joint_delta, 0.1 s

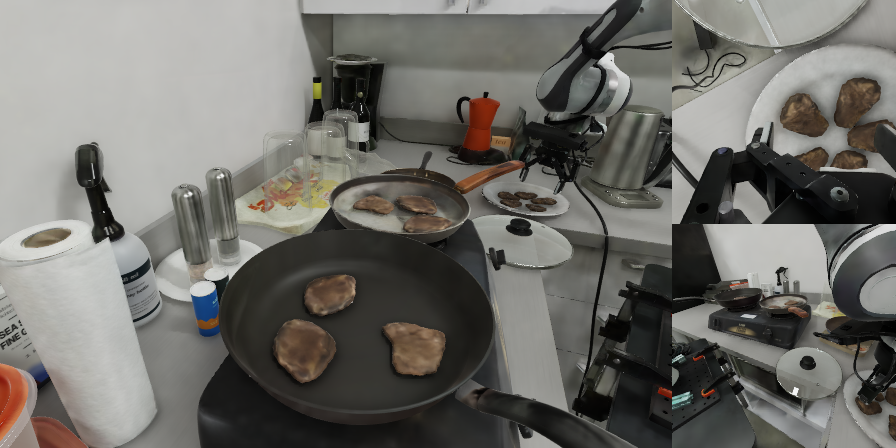R joints -46 35 0 -109 11 146 43, 453 -444 75, 10 6 -99, 99 -13 9, 88. Camera 257 649 481, 56 -68 -48, -77 -64 1

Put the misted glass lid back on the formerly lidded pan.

R431447578427489495237501
